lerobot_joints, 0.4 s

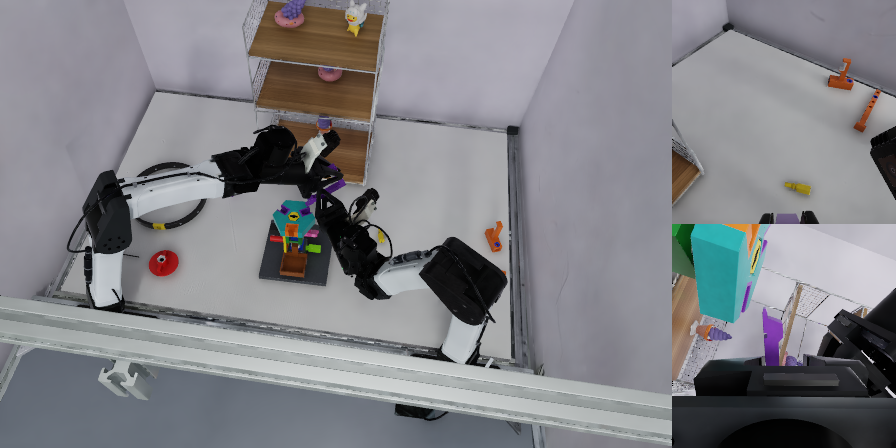R joints 60 95 38 59 30 71, 297 -57 222, 87 50 2, -17 26 95, 34. L joints -53 110 96 -12 10 -2, 332 -79 265, 41 -80 -44, -87 -49 7, 12. Camera -390 -180 1202, 53 7 -84, 15 -99 1
{"right_j1.pos": 59.9, "right_j2.pos": 94.7, "right_j3.pos": 37.9, "right_j4.pos": 58.9, "right_j5.pos": 30.1, "right_j6.pos": 70.7, "right_grip.pos": 35, "left_j1.pos": -52.8, "left_j2.pos": 109.6, "left_j3.pos": 96.1, "left_j4.pos": -11.6, "left_j5.pos": 9.8, "left_j6.pos": -2.5, "left_grip.pos": 13}

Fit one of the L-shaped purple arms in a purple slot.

{"right_j1.pos": 59.2, "right_j2.pos": 95.5, "right_j3.pos": 38.7, "right_j4.pos": 58.0, "right_j5.pos": 29.1, "right_j6.pos": 71.2, "right_grip.pos": 34, "left_j1.pos": -54.3, "left_j2.pos": 108.6, "left_j3.pos": 95.6, "left_j4.pos": -12.9, "left_j5.pos": 6.6, "left_j6.pos": 0.5, "left_grip.pos": 0}
